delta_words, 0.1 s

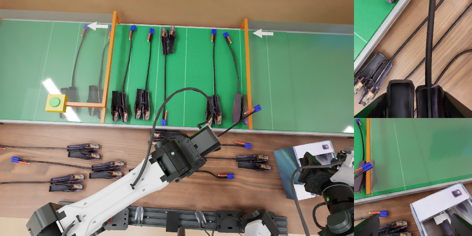R 374 577 39, 18 64 74, 97 0 -24, 66. L 51 702 71, 19 96 19, 62 3 -79, 49. Camera 858, 2 97 25, 100 -2 0

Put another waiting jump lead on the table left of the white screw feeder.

R right 0 tipaway 0 L up 3 near 38 cw 12 tipright 2 close 19
